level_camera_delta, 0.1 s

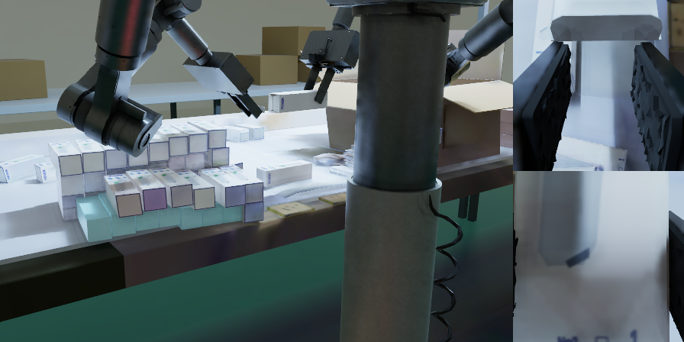R 143 142 1340, -37 89 -27, -58 1 81, 43. L -10 164 1233, 58 71 40, 57 1 -82, 23. Camera 370, 0 24 97, 100 0 0

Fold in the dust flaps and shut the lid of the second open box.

R500500500500500500497 L502507502500500500499
